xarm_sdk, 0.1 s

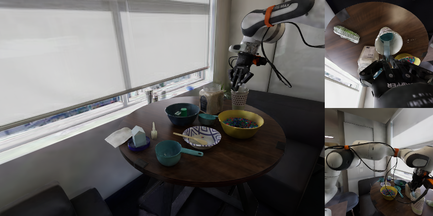R 644 -213 142, 10 36 -93, -97 24 -1, 21. Camera 296 627 406, 68 -62 -39, -70 -71 -7
arm.set_servo_cartesian([644.4, -212.6, 141.6, -179.2, 21.7, -103.8])
arm.set_gripper_position(200)

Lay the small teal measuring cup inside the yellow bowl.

arm.set_servo_cartesian([639.1, -210.9, 147.6, -179.3, 21.7, -104.1])
arm.set_gripper_position(1)
